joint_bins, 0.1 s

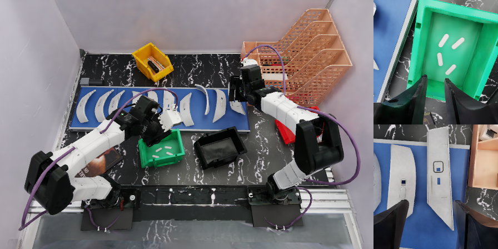R joints 18 88 57 -13 9 12, 393 -198 128, 73 6 -68, 6 -100 -3, 57. L joints -37 69 50 -42 10 27, 200 132 116, 27 -43 -86, -91 -41 -8, 21. Camera -203 36 946, 49 -2 -87, -2 -100 1

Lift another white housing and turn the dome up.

127 128 127 130 128 127 166 128 128 128 128 128 128 60
